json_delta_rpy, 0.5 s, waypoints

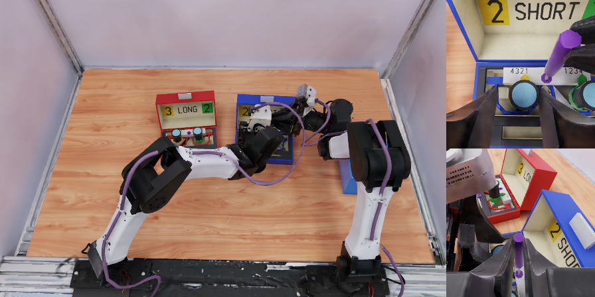R 424 -118 132, 26 97 3, 97 -26 2, 11. L 405 -72 59, 90 -4 -43, -5 -100 -3, 44. Camera -184 -10 942, 53 3 -85, 3 -100 -2

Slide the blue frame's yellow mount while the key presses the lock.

{"right": {"position": {"x": -0.2, "y": -0.7, "z": -4.9}, "rotation": {"roll": -0.3, "pitch": 0.7, "yaw": -1.0}, "grip": 0.00}, "left": {"position": {"x": -1.8, "y": 2.5, "z": 5.0}, "rotation": {"roll": -0.1, "pitch": 0.1, "yaw": 0.1}}}
